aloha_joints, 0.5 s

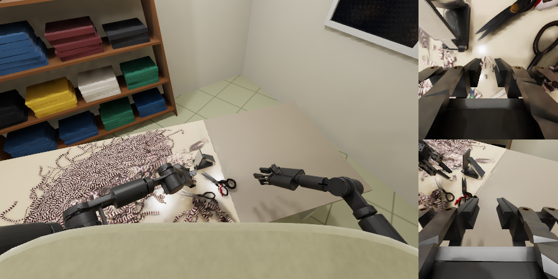R joints -90 64 77 -93 53 49 -40, 544 -224 176, 53 49 -70, 67 -74 -1, 31. L joints -112 -102 146 -43 -1 44 11, 582 107 47, 35 -20 -91, -88 -39 -25, 24. Torso joints 337. Base. Camera 120 0 943, 64 2 -77, 0 -100 -2
[-1.954, -1.783, 2.551, -0.759, -0.012, 0.774, 0.185, 0.31, -1.567, 1.115, 1.343, -1.629, 0.932, 0.856, -0.701, 0.41, 0.337, 0.000, 0.000, 0.000]

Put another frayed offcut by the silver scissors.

[-1.905, -1.657, 2.572, -1.171, -0.043, 1.057, 0.177, 0.87, -1.567, 1.115, 1.343, -1.629, 0.932, 0.856, -0.701, 0.41, 0.337, 0.000, 0.000, 0.001]
